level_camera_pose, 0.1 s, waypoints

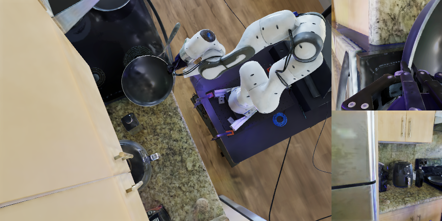R 23 1394 471, -46 87 -18, -77 -50 -39, 5. Camera 1469, 0 98 18, 100 0 0
R506848368454587482423450461005

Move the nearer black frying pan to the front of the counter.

R512847360460584464437446444000
